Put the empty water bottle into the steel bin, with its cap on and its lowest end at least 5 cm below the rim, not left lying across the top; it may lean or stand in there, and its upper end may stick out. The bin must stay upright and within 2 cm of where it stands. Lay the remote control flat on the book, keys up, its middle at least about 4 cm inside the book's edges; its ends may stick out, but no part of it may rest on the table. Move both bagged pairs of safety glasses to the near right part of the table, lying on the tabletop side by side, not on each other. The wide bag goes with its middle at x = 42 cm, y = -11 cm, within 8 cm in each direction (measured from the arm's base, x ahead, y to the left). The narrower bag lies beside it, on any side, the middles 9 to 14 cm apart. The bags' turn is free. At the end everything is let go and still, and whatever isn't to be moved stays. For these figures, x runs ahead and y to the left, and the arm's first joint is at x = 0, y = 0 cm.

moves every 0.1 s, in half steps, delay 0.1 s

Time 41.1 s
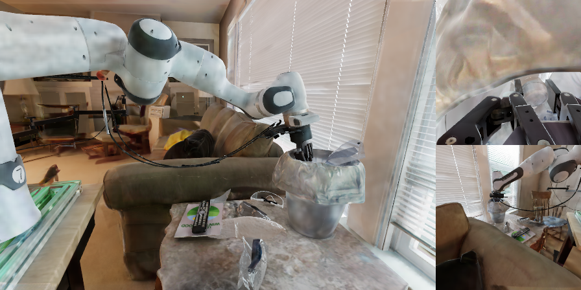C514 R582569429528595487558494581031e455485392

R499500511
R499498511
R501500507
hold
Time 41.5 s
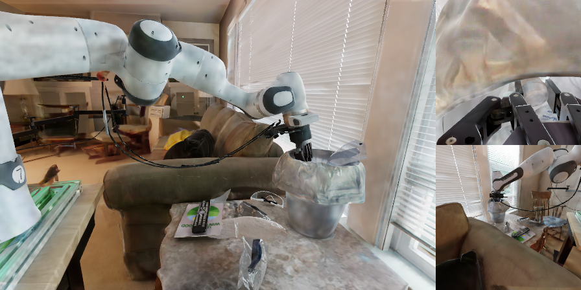C514 R582569431528595488558494581031e455485391

hold
hold
hold
hold
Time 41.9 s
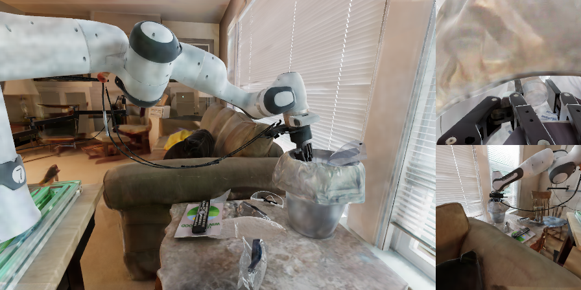C514 R582569431527595488557493582031e456486390

hold
hold
R497498500500500500514
R497498500500500500513
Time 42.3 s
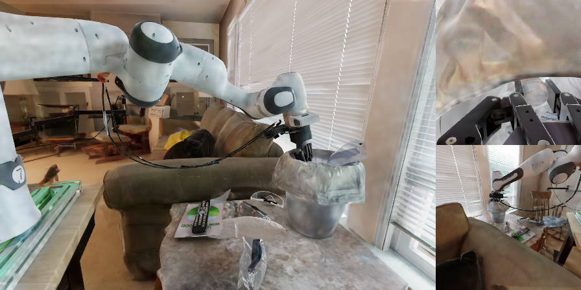C514 R582569431527595488558493582031e456486390

R497498500500500500513
R499498498500500500513
hold
hold
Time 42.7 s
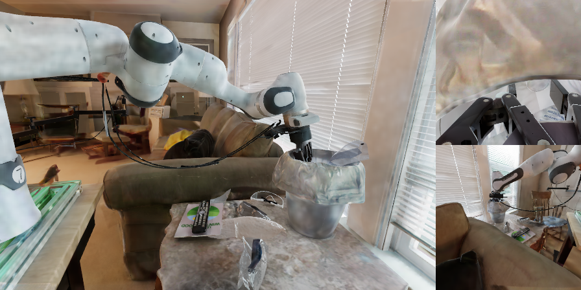C514 R582569431527596488557493582044e456486390

hold
hold
hold
hold
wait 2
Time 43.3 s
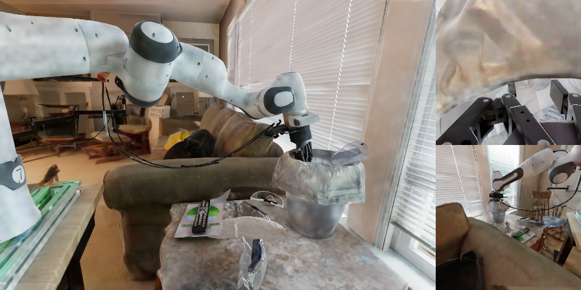C514 R582569431527596488558493581044e456486390

R494466502
R491434505
R482392507
R475362508
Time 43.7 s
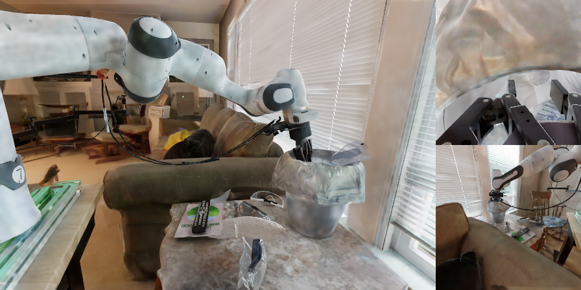C514 R582565432528595489558493581044e454482392

R460356489497494503500
R446362469497492505500
R433402441495478509500
R427438421492464512500e421376524
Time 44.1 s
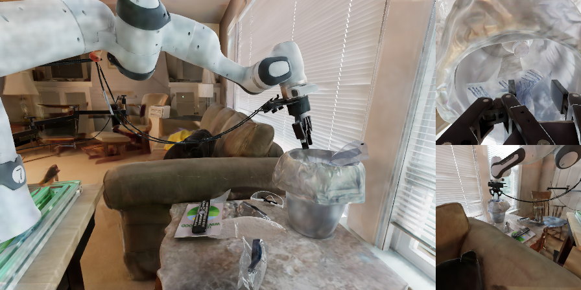C514 R579543433530595490556491582044e448466397

R428474406492454512500e428390513
R431494404493448511500
R434504407495446509500
R436504410496446508500
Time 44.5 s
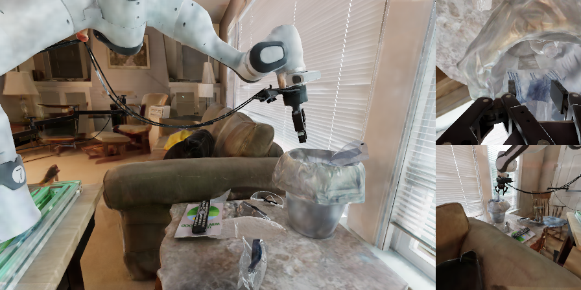C514 R570538421526596491537499593044e439451399

R437500414499446508500
R438498419501446507500
R442500423502444509500
R443502425501444507500
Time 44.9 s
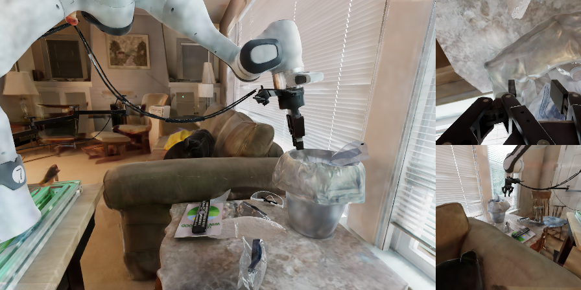C514 R561540407522597494511504599044e434440395

R446508428501444507500
R450516430501444504500
R454526432501444504500e494460458
R457532432498446504500e499468462
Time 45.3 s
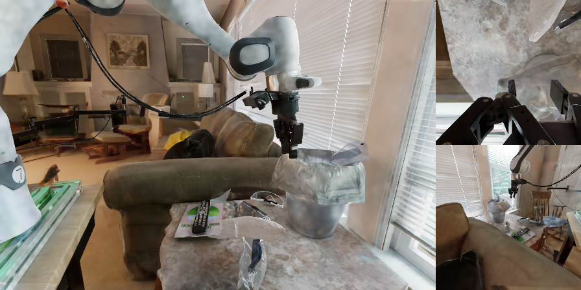C514 R551544396517598498483505598044e431432390

R463540440498446504500
R467548447500446503500
R472556453500446503500
R477560457501448502500
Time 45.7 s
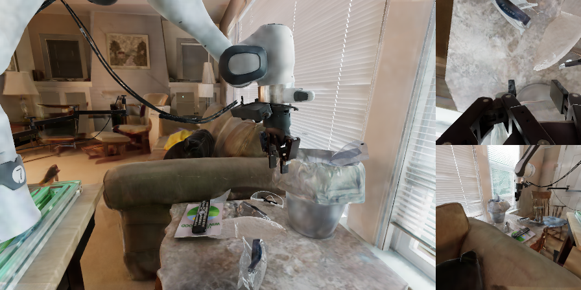C514 R541552387512599500456505590044e431428385

R481564461501448502500
R482566463501448502500
R485568463500448503500e532524497
R488570463498448501500e532530505
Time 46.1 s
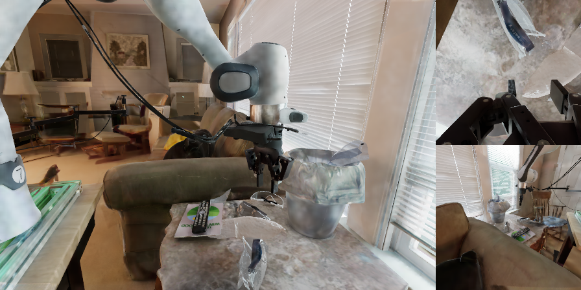C514 R533563382507600502433503574044e435429382

R492574462497448500500
R497578461497452500500
R507562468496464498500
R513554469496470498500e528544521
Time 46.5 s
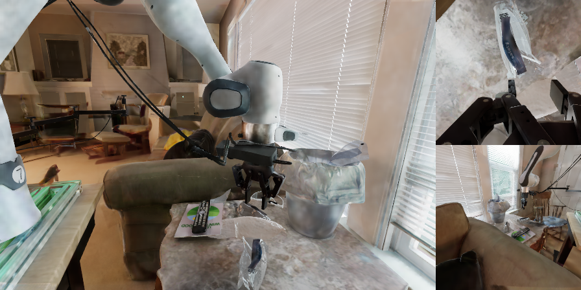C514 R526574378502600502416500554044e437431382

R518546472497474497500e522544526
R520544473497476497500
R520540473496478495500
R525530477496484495500
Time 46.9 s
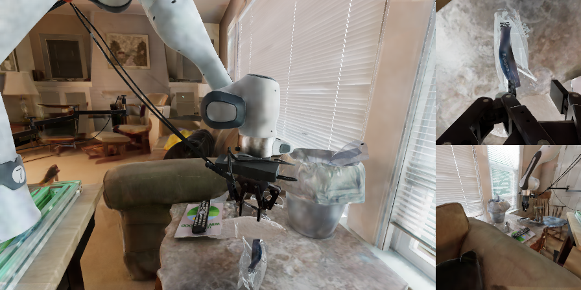C514 R523580375499600502409498542044e440434384

R526526481498486494500e512536527
R527522483498488494500e510536528
R527522483498488494500
R526522481496490495500
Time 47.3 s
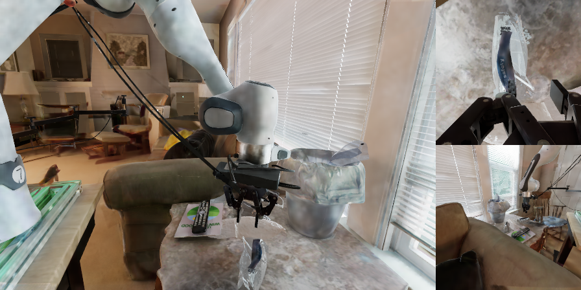C514 R521583374498600502406498535044e440436385

R528522480496490495500
R529518481496492495500
R533514483498494494500
R535510486498498494500e508528519
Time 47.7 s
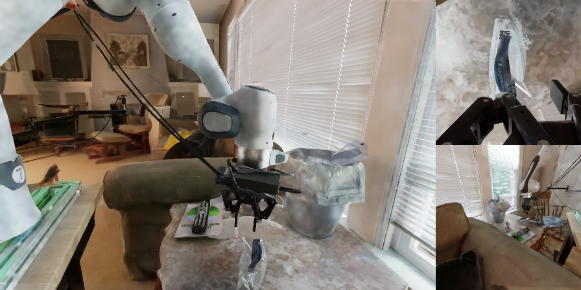C514 R520586373497600501405497530044e441438387

R537508488499500493500e507526518
R537506488498500494500
R535506489
R532506492
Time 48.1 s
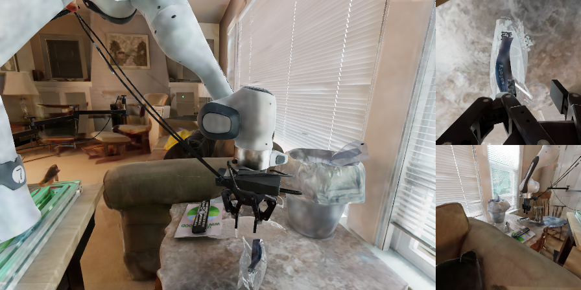C514 R521586372499600500404498529044e441439388

R525506495
R514504499
R504502502
hold
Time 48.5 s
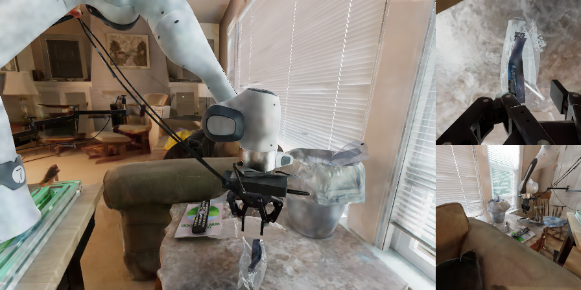C514 R524587371501600499404501529044e442442389

R496498501
R496496501
R496496501
R496496501
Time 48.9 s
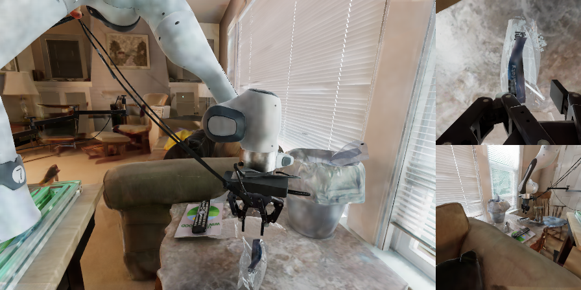C514 R525587371500600499404500529044e442442390

R496496501
R496496501
R496496501
R496496501
R496496501
R496496501
R496496501
R496498501
R497498500
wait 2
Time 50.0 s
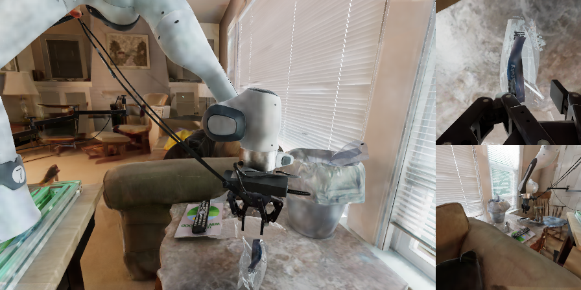C514 R524587371500600500404500529044e442442389

hold
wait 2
R501532502500500500540
R505560503500500500540
R507560502500500500537
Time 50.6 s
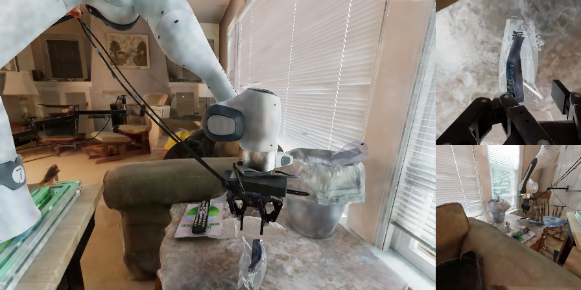C514 R523588372499600500404499530052e442442389

R516580494499500498528e527574527
R525592492496498495519e530590533
R529588494496498495510
R526590494495498497500
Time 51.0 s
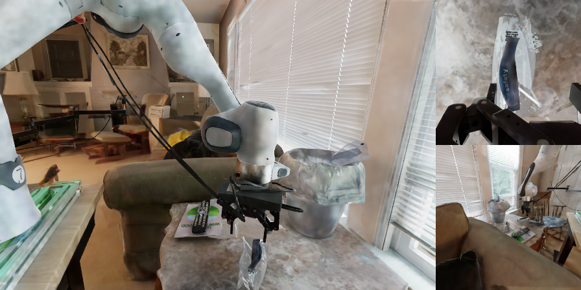C514 R522595372498600502405498530083e444447391

R526582497496498495500
R527574496496498495500e517582527
R528562493498498494500e510576528
R528554493496498495500
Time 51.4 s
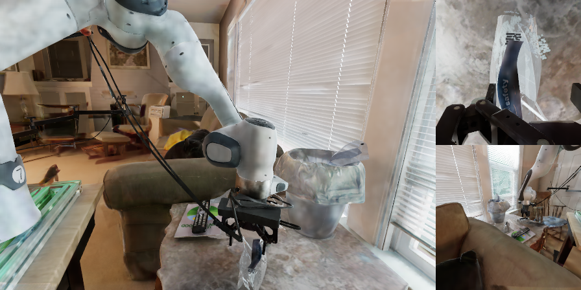C514 R522605373498600502405497530084e447455394

R523546494495498497500
R522542495495498497500
R519538495
R516536494
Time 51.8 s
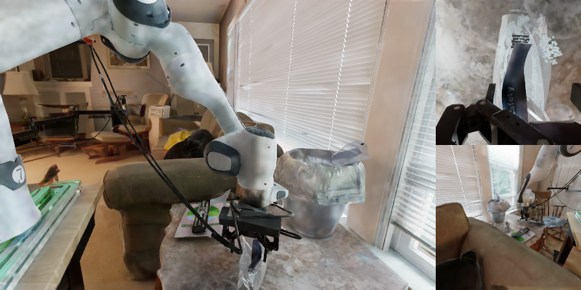C514 R523610372499600501405498530084e447461396

R516536494e499552521
R515534496e497552521
R515530496
R516524494
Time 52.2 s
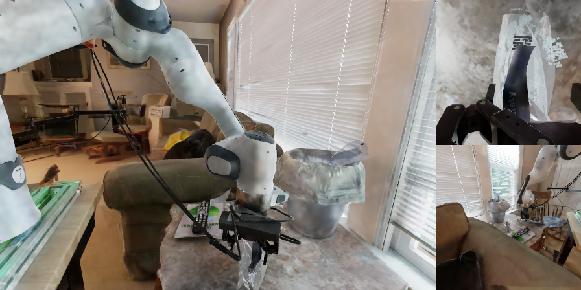C514 R523612372499600502405499530084e447463397

R516520494
R515516493
R515516493
R513516494
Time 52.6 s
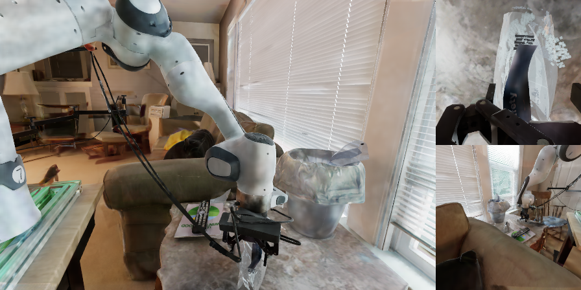C514 R524613373499600501405499530084e447465398

R511516494
R506512495
R503508497
hold
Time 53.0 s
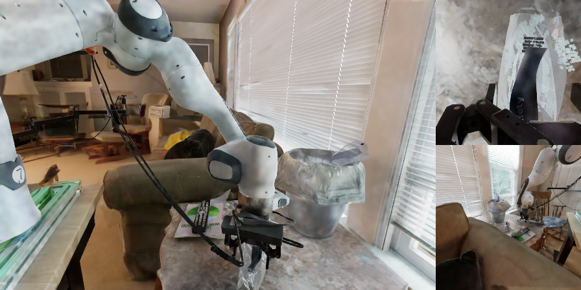C514 R525615372500600500404500529084e447468398

hold
R500496500
R500494500
R498496501
R497496503
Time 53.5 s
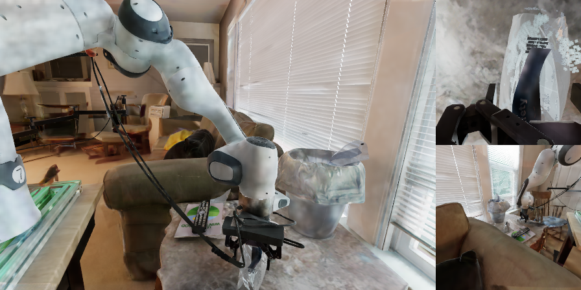C514 R525615371500600499404501529084e447469399

R497496503
R497496503
R497496503
R497496503
R497496503
R497496503
R497498503
R496498501
R496500498
R496500498
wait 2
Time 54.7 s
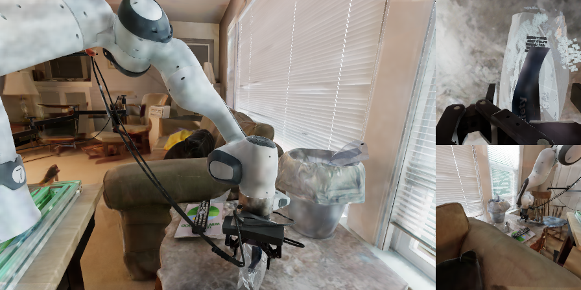C514 R525615372500600500404500529084e447468399

hold
hold
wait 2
R502500499500500500460
R502500499500500500460
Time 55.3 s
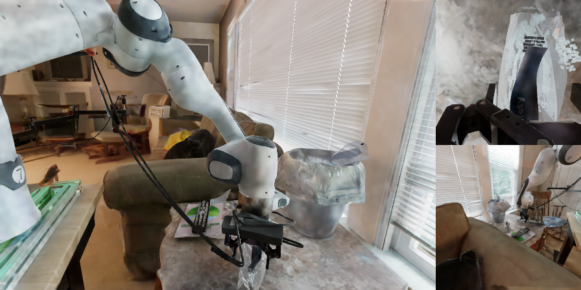C514 R525615372500600500404500529083e447468399

R502500499500500500460
R502500499500500500460
R500500500500500500460
R500500500500500500460
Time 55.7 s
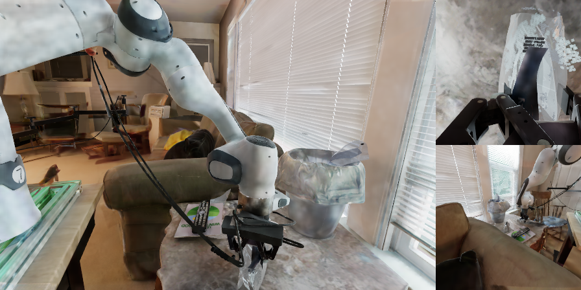C514 R525615372500600500404500530050e447468399

R500502500500500500460
R500502500500500500460
R500502500500500500460
hold
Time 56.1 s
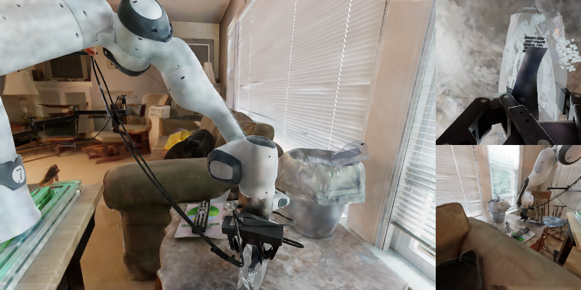C514 R525615372500600500405500530048e447467398

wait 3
R497468497
R496434495
R479420484500512500490
R463414474498524501490
R444434466498538501490
R434456464498546504490
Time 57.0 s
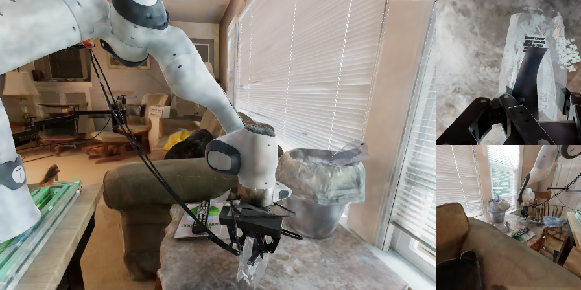C514 R524607370501600501407501536048e445461398

R431474461498552504490
R436484460498554501490e468480521
R440486459497556500490e468486521
R444486458496556498490
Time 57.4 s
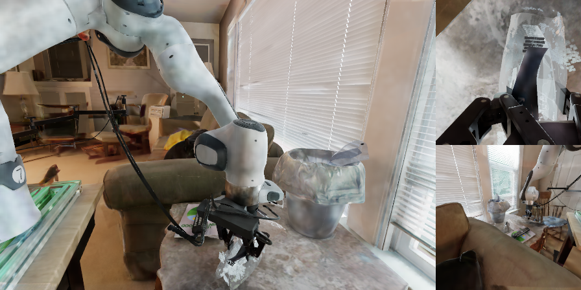C514 R515604364499600501419499558048e443455398

R445486462497556497490
R448486462497556497490
R451490460497556497490
R454494457496556495490
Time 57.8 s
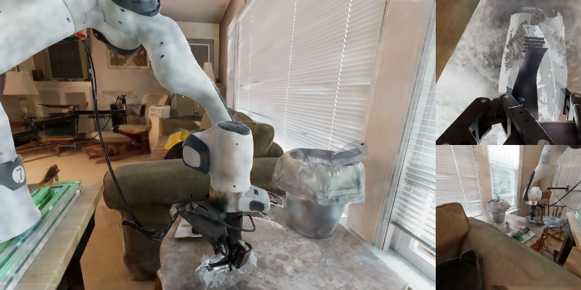C514 R506604358498600501438498578048e441454399

R464508462496542495490
R473520470496528495490e494522518
R482528478496518495490e497532518
R493526482495512497490
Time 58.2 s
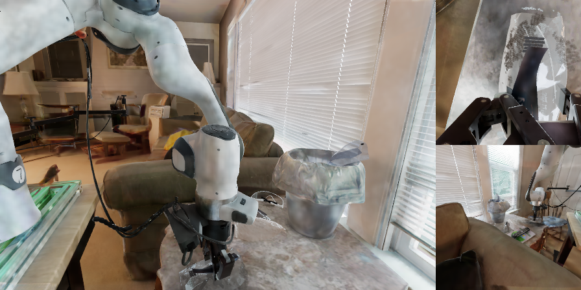C514 R499606354498600503454497589047e440454399

R502528483493506498490
R507530484493502498490
R513530487493502495490
R515530487493502495490
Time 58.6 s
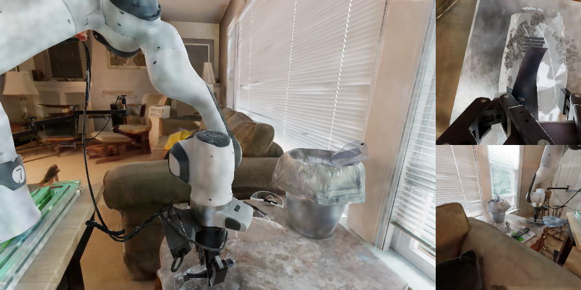C514 R496609354498600502457497590047e441456400

R517530486493500495490
R519530485493500495490
R520530483495500494490
R522524482495500494490
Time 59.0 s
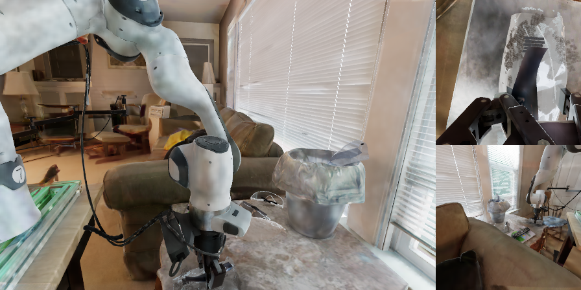C514 R496612354498600502458497591047e441458401

R522518482495498494490
R523512484493498495490
R521510485493498495490
R521508485493498495490
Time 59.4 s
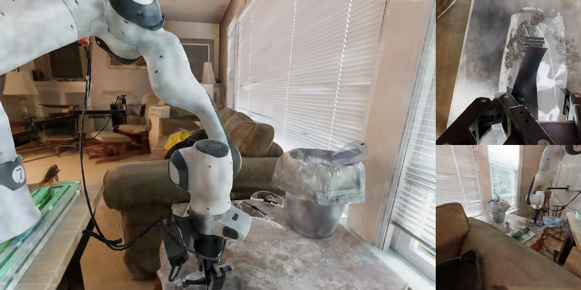C514 R496613354498600502459497591047e442460401

R519508485493498495490
R517508486496498495490
R511506488
R506502492
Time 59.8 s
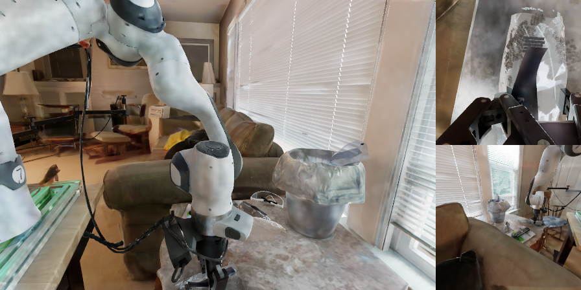C514 R498614353499600501458499591047e442462401

R505500496
hold
hold
hold
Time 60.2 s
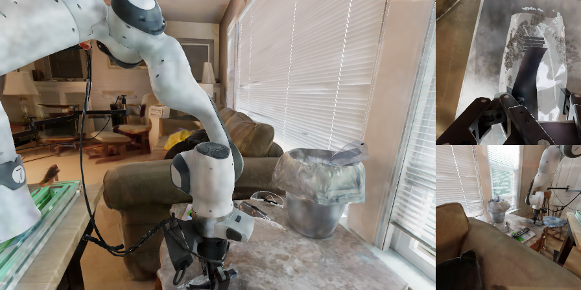C514 R499615352500600500458500591047e442463401

hold
R498498501500500500519
R498498501500500500519
R498498501500500500519
R498498501500500500512
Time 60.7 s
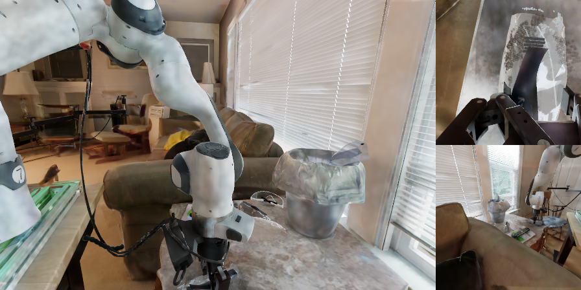C514 R499615352500600500458500591058e442463401

hold
hold
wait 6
R497464500
R497430500
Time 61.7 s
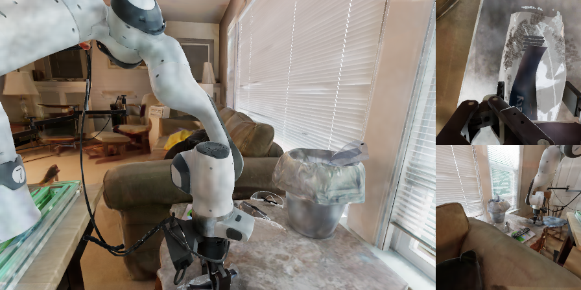C514 R499614352501600500457501590066e442462402

R496386508
R491354520
R495362556507516505500e425386497
R498384585510532502500e422404502
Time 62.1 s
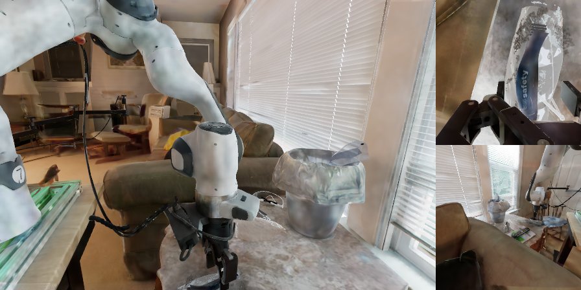C514 R503601351503600497457504590066e436455403

R499428602510540502500
R500464601505544503500
R497488578504538505500
R506498570501540504500
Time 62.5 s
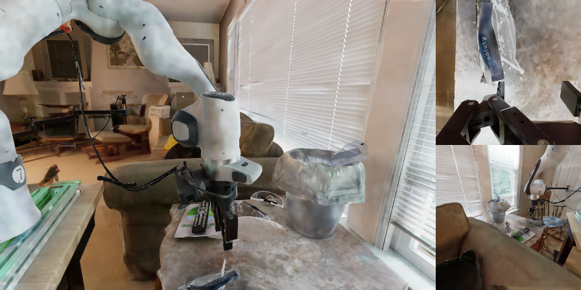C514 R505589366506600501473501596066e426446405

R518498568501542502500
R523500559500538503500
R526502566498538501500
R529504570498540501500
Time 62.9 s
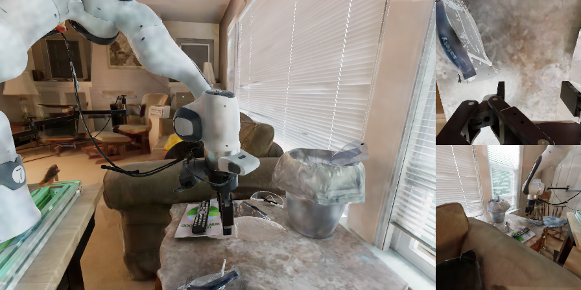C514 R508588377507600503492498600066e422446407

R525508562497536500500
R528508565496538501500e479540531
R529510570496542501500e478546533
R528510560496536501500
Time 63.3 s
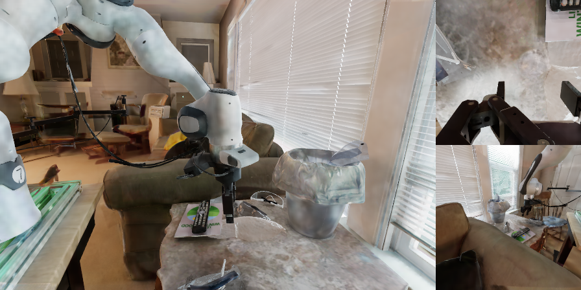C514 R511587389510599503511496599066e419448410

R531510563496538501500
R532508564496542501500
R530506555496538501500
R532506561496538501500
